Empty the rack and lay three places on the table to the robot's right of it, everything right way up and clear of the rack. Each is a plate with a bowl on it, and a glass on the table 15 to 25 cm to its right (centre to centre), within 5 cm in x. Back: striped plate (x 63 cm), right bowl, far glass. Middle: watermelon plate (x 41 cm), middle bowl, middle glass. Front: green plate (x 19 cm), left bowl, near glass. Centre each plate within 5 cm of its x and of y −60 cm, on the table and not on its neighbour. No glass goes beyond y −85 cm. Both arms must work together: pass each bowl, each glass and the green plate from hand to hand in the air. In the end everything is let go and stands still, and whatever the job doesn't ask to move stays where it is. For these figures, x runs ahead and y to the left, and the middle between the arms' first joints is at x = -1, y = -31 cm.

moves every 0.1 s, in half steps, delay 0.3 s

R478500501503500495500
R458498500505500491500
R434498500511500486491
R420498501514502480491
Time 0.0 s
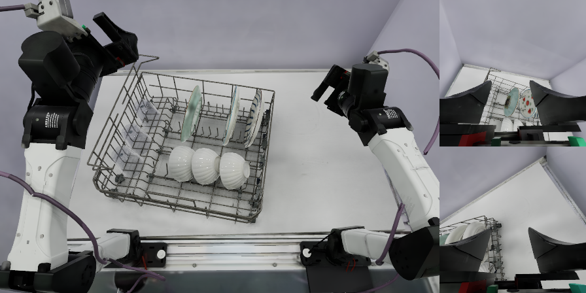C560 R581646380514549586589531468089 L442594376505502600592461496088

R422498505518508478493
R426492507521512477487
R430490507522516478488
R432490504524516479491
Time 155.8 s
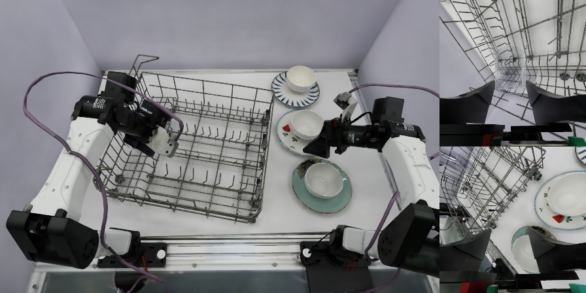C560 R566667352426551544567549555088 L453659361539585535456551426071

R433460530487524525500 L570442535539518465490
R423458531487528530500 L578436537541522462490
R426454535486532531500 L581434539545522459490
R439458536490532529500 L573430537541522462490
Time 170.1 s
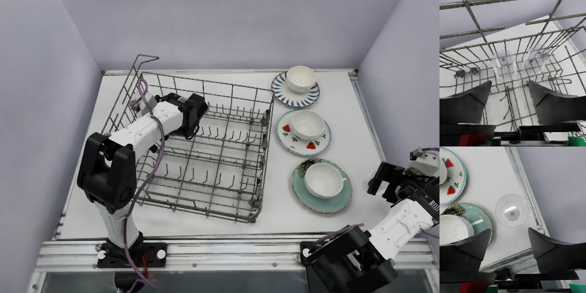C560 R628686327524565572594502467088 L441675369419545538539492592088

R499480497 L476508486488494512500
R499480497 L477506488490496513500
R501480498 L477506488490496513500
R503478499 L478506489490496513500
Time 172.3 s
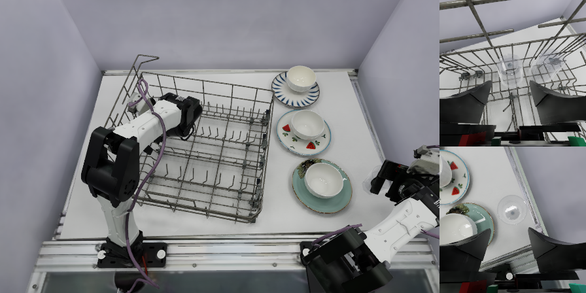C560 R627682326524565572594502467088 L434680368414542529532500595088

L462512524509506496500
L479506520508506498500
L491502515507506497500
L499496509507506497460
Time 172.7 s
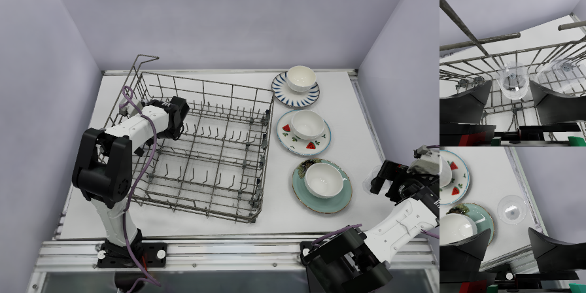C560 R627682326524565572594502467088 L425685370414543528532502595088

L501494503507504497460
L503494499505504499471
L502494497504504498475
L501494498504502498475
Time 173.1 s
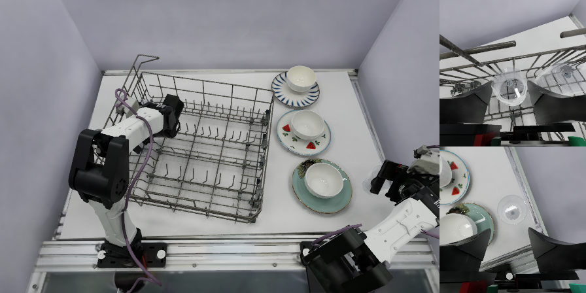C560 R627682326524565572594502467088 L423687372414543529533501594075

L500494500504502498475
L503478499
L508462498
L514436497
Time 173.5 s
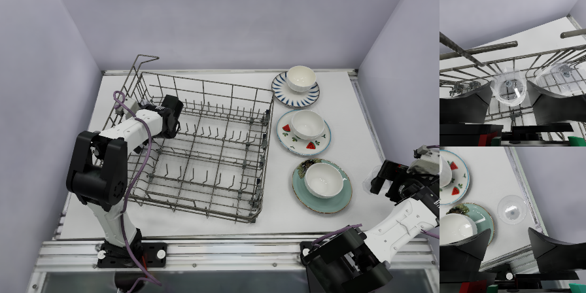C560 R627682326524565572594502467088 L423686372415542531534500594074

L520414498
L519422500
L526420495502500497490
L528416491505500496490
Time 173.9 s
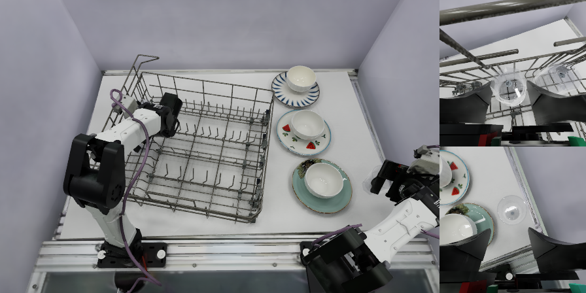C560 R627682326524565572594501467088 L423682372415543531534499594074

L530408492504500493490
L533410499513508482490
L531418502519514472490
L536436505523520462490
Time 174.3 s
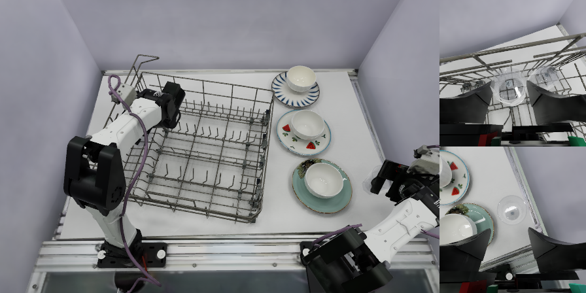C560 R627682326524565572594501467088 L427671373416543533535497594074

L548448517526526457490
R489486507502500504500 L566474530524530456490
R476470516504500509500 L580498538521534457490
R452464530506500517500 L585512541517534459490
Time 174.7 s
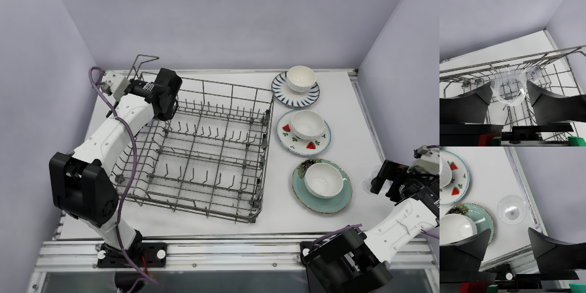C560 R627682326524565572594501467088 L430657372423548542539483591074

R428468539508500526500 L588512541517532459490
R409482539507502535500 L589506539518532462490
R431496522502506532500 L571500533516524470490
R432494520501508533500 L570498530516522470490
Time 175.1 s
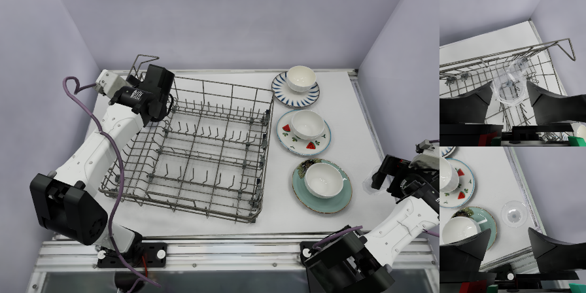C560 R625677329522563574595503469088 L437655374438555555545467583074

R431492522501510533500 L573496530518522469490
R416486531505506535500 L579496528519526465490
R433492523503506530500 L569494525517522471490
R438486521505510531500 L570486528518522469490
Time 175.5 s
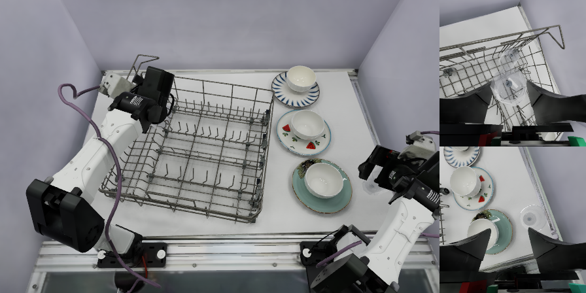C560 R614674335513562577595515472088 L443656376449558564548458577074

R438480526507512532500 L572484531519524467490
R425474537508508533500 L579486531521526466490
R441476532508508526500 L570486528518524469490
R446472533510510527500 L570480528520524470490
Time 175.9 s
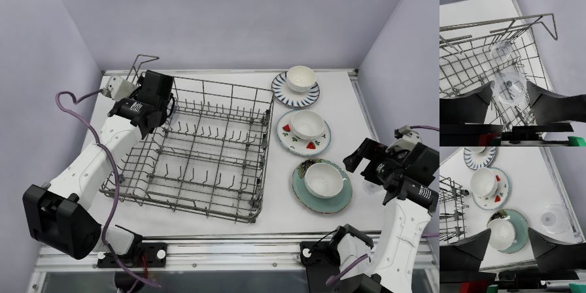C560 R603673339503562578592529473088 L449656378460559570549449571074

R444468534511512528500 L574476528522526467490
R430464540514510532500 L579474528523528465490
R443470533511508525500 L571474526521524468490
R447468534512512526500 L572470527523524469490
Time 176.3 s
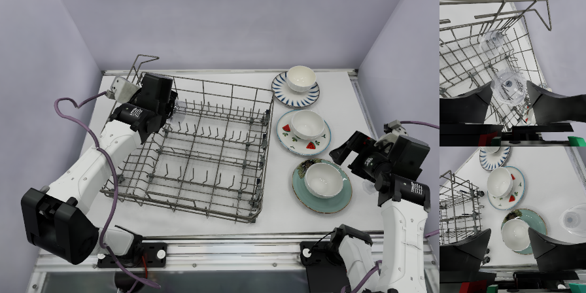C560 R592671343494560580588541475088 L455656379471559576548440564074

R444466534511512528500 L574468528524526468490
R426462538514510532500 L580466527526528464490
R444470532511508525500 L572466524522526467490
R446470533510512527500 L574460524523526465490
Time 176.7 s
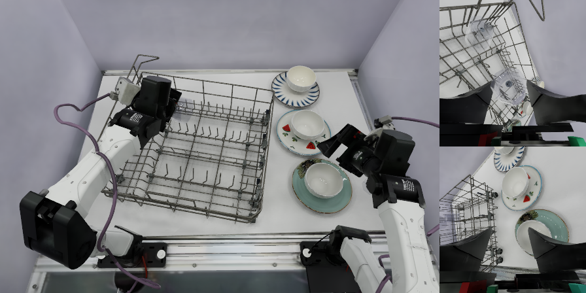C560 R581667347487555582582553478088 L460656381482556581547432557074

R444470534510512529500 L576458525526526464490
R427466536511510532500 L579458524528528461490
R443470529510508527500 L569460520523524465490
R445470530510512529500 L572454520524526463490
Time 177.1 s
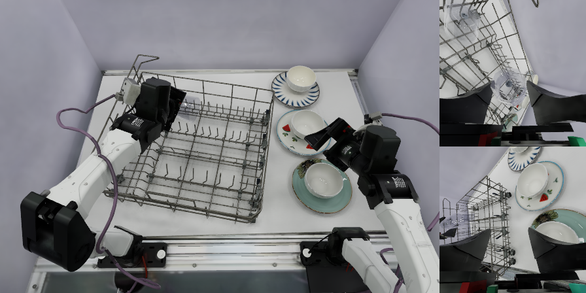C560 R570663351480549584575563481088 L466656382494553585545425549074

R442466531512512531500 L574448521525528462490
R425462532513510533500 L579450519527530458490
R441470525510510527500 L567456517523526465490
R444468527510512529500 L567452517524526463490
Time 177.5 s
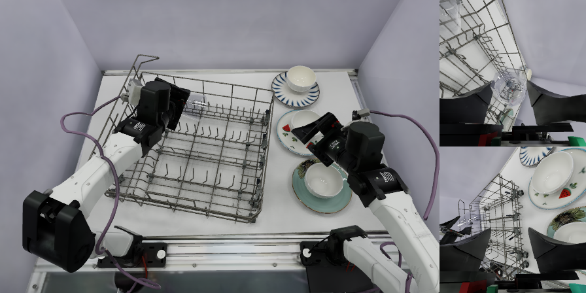C560 R560660354473545585567573483088 L471656383506548588540419542074

R441464528512514531500 L570452516524528463490
R425458528513512536500 L574454516526530460490
R442466523510510529500 L565460516522526467490
R443462524512512531500 L565462516522528467490
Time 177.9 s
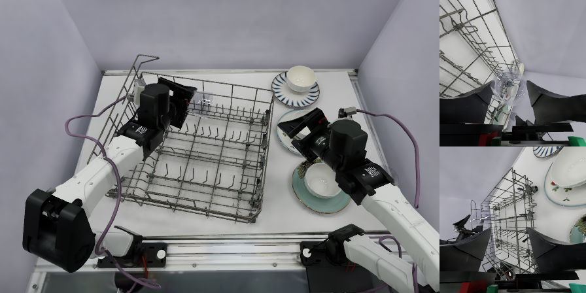C560 R549657357468539587557581485088 L477654384517540590534412533074

R441456525513512533500 L567460512523528465490
R421452523513510536500 L573460511524532463490
R439456520512510531500 L562464509519528467490
R441450521514512534500 L564460506521530466490
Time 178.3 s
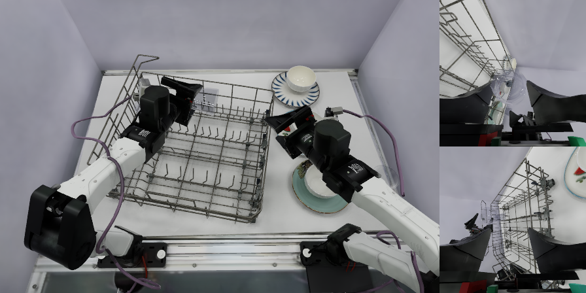C560 R538655359465532588547587487088 L482651385527532591527407524074

R440444522515514537500 L564454501523532465490
R422444521515512541500 L567454501524534463490
R439452517513510533500 L558460500521530468490
R446452521512512535500 L553462497519526472490
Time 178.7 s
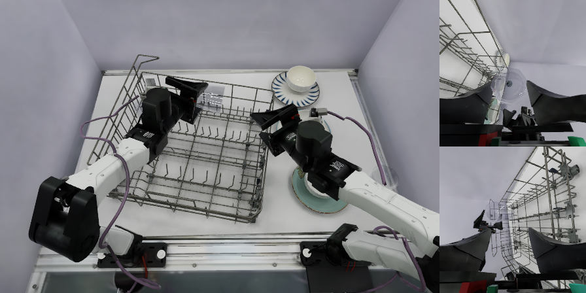C560 R526653361462525589536593489088 L487650387537523590519403517074

R453452523512514535500 L545460494517524475490
R448456525512512535500 L544462493518524478490
R451464520510510529500 L544468493515522479490
R463468515510510527500 L542474492513522482490
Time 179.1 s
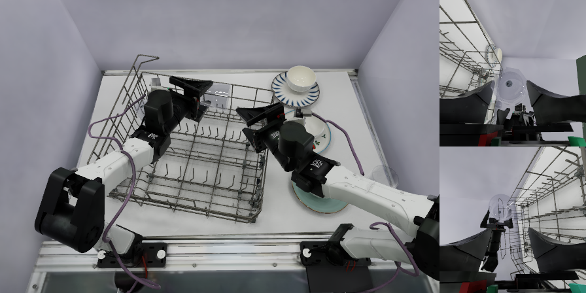C560 R515649363461517590524597492088 L491649387545514588511401511074

R471466513509508524500 L536478491511520486490
R477468512508508521500 L534480490510518487490
R479476511508506519500 L531480491509516489490
R483480509506506517500 L530484492507516488490
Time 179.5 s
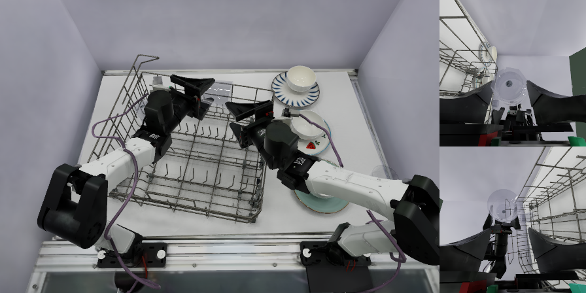C560 R507648366461510592514599495088 L493647388548509587506400507074

R481484508505506515500 L530486492506516490490
R483484506503506514500 L527486493508514491490
R483482506503504514500 L520484493507510492490
R489486503503504511500 L510478494508506495490
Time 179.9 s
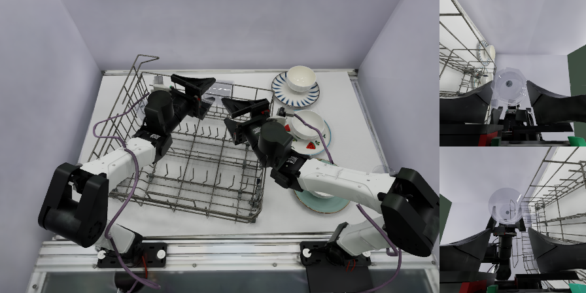C560 R504646368463506593507600497088 L494646388550507586504400506074

R496488500502504508500 L504482498507502497490
R497490498501504505500 L499490502
R498492496 L496494502
R498492496 L496498502
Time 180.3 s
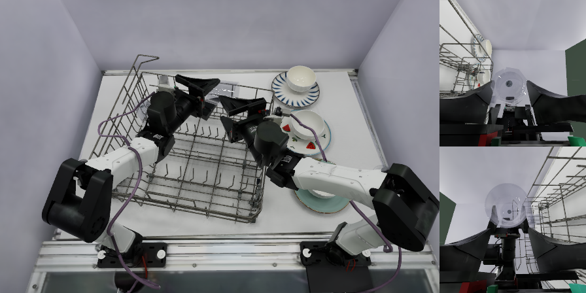C560 R502645369463503593504600498088 L497645386555504583501400504074

R498494496
R497494498
R498496499
hold
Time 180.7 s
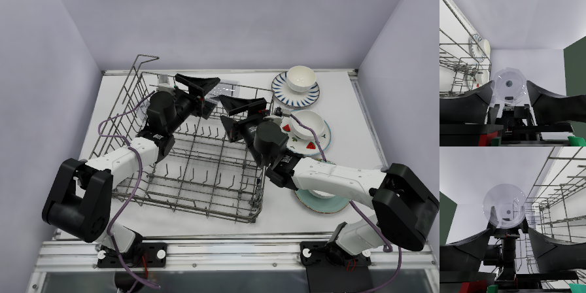C560 R502645369464502593503600499088 L498644386555502583500400502074

hold
hold
R498504499
hold
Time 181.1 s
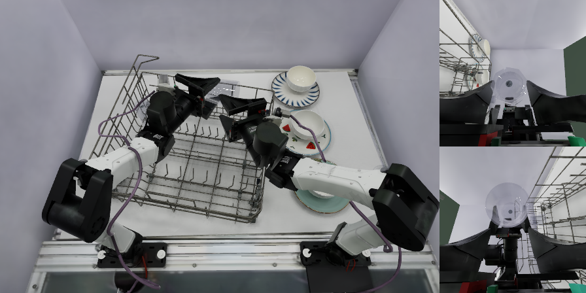C560 R502643369465501594501600499088 L498644386555502583500400502074

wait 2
R504502516498498499500
R507500532498496496500
R510498553499496495500
R515500565498494492500
R512508561494494490500
R508516553494490487500
R504508533494492490500
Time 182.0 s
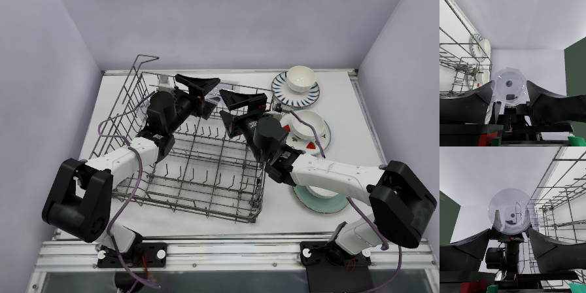C560 R503642374465501594500600499088 L497645386555503583501400503074

R503504518498494492500
R501504505500494493500
R502504501500496493500
R502504501500496493467
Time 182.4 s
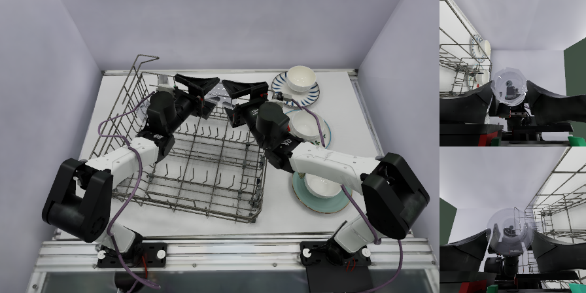C560 R504643382464504593503600497089 L497645387555503584500400503074

R502502501499496495467
R502496501502498497475
R502496501502498497475
R502496501501498498475
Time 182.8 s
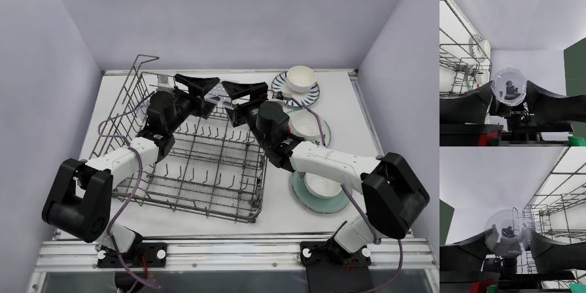C560 R504644382463505593504600496081 L497645387555502584500400503074

L501498498500502500516
L503498499500502500516
L503500499500502500515
R501492498
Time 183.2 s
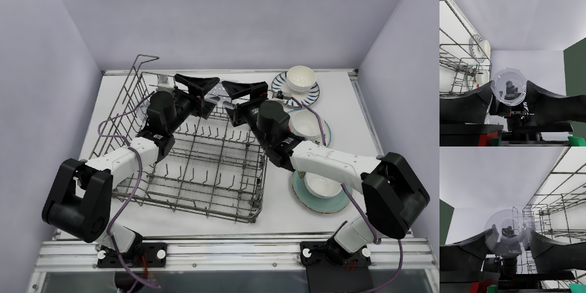C560 R504644382462506592504600496081 L497645387554502584500400503074

R501488498503502507490
R501486498503502507490
R501488498503502507490
R523484504502504501490 L479500508
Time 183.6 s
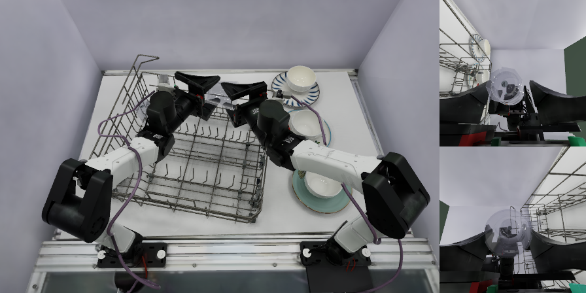C560 R504645382461507592508600495081 L497644386555502583501400502088

R547484512503506495490 L459502515
R569482525501508482490 L439506520497498501500
R584482534500508472490 L427508524496496502500
R577492532497504466490 L438510519495498504500
R572498527495500462490 L454518514490494513500
R571508521492498458490 L468524511488490521500
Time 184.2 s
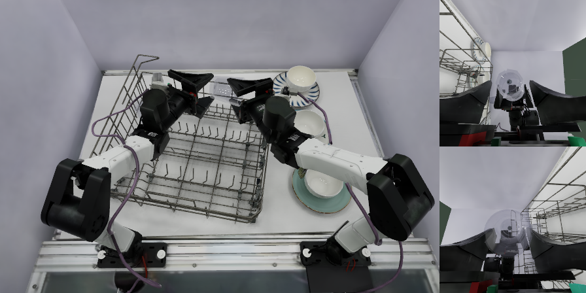C560 R511643385465507593510599496081 L491644389554502584501400502088

R571512517491498457490 L475528511486484524500
R578514509491498457490 L476534509484480527500
R581516502490496459490 L472542511481476528500
R585520495488494458490 L472546511478474529500
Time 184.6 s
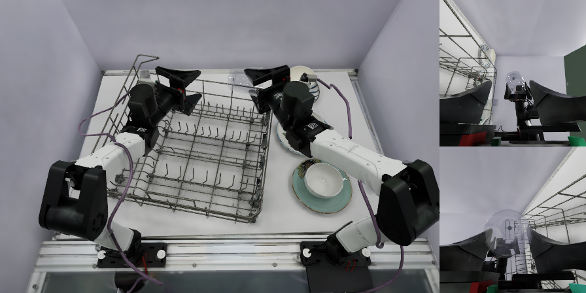C560 R524641392471513595525597495081 L483645392551507586505400505088

R559516491489494468490 L480540507481480524500
R557520487491494469490 L481540505483480525500
R559528484489492468490 L479540504482480526500
R574534481488492465490 L476538505481476528500
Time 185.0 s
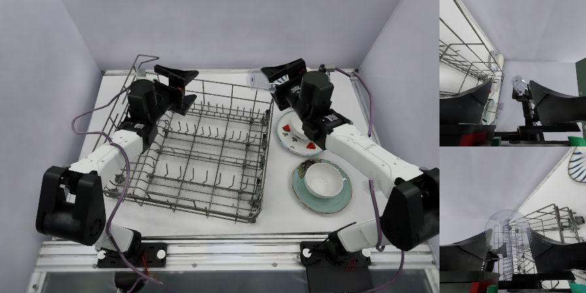C560 R538643395476522595542590490081 L480648394542518589515402512088

R565528485490496471490 L479532504486480524500
R562538486488496469490 L476534502485478526500
R557550487485494467490 L471538501484476527500
R563558489484492465490 L470538503480476530500
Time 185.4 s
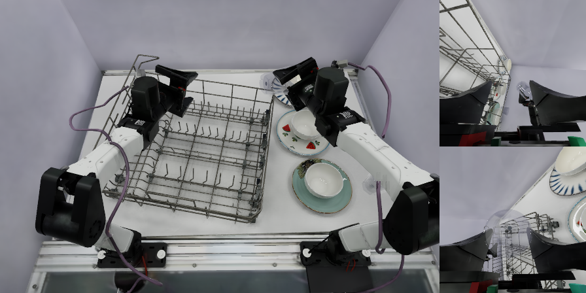C560 R549645395480528594554583487081 L478651395533528590524405520088

R575566496481496461490 L468536502481474533500
R573572499482496459490 L466542503478472533500
R562576502480494460490 L464552502477472535500
R562582505479494462490 L465560500474472536500
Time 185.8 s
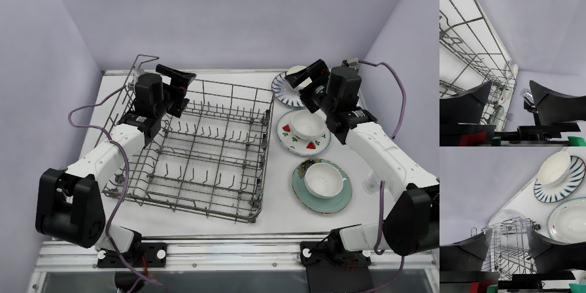C560 R560649395484535592565574483081 L475653395522535591532409527088

R569588506476494462490 L462568501471472536500
R576582506476494462490 L462572501470472538500
R553558501481494473490 L469566498475478530500
R555548498483494474490 L468564495477478531500
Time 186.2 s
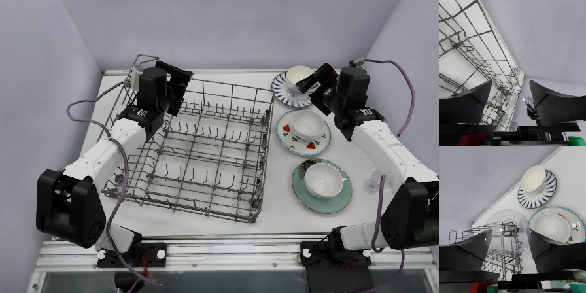C560 R571657395492542590577561479081 L471652396508542591539415535088

R561542492483494474490 L466562494476478532500
R575544491481494473490 L465558496475476534500
R565544492483496478490 L473554495478480529500
R565548488480496479490 L468556490477478531500
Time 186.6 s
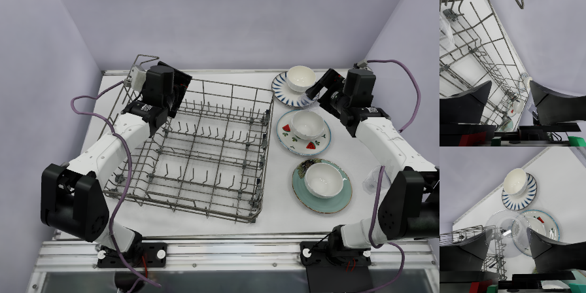C560 R581664396498550587584548475081 L468656396496549587544423545088

R565548485480494479490 L465558488476478532500
R575548484479494476490 L463558492476476537500
R561542488482494480490 L468554490479478532500
R562546486482494480490 L463556487478478533500
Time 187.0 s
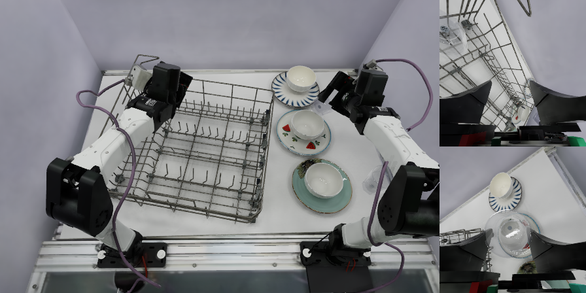C560 R593668396505554584588537471081 L465658397484553583548430553088

R561550488482492480490 L462554486477476535500
R573554488480494479490 L459552487476474537500
R560548489482496483490 L466548487479478532500
R562550490482494483490 L462552482478478533500
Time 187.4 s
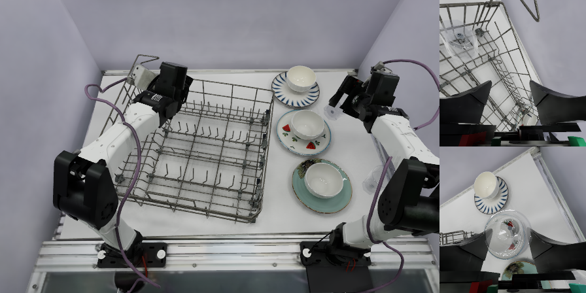C560 R604671394511557581592526470081 L463661397473556579550439561088

R559554491483494481490 L458552480478476536500
R571560491483494478490 L456550483477474538500
R558552493487494483490 L464546483481478533500
R554560495489494484490 L457548479477474538500
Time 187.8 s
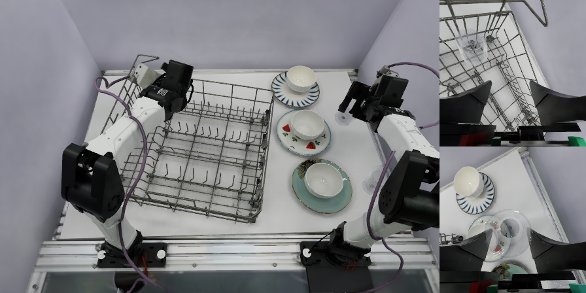C560 R615677393516561578594516468081 L460664397462557573552448568088

R546568497490494485490 L451548477477472542500
R537568496491494488490 L454544480480474542500
R523580493491496492490 L447552475476472548500
R507584488490496497490 L439552470473470554500
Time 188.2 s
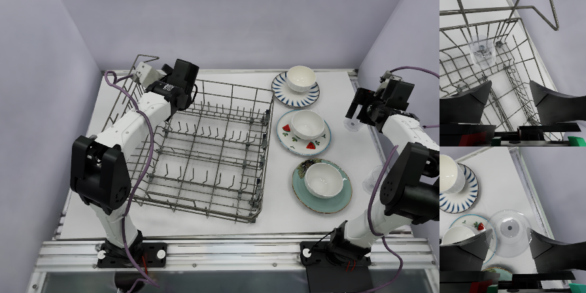C560 R624683392520564574595506469081 L456667397450557566551458575088

R499584490494496499490 L432548473472468558500
R496584491494498499490 L427550470471468564500
R496566491 L429544467474472559500
R496546491 L432532466477476554500
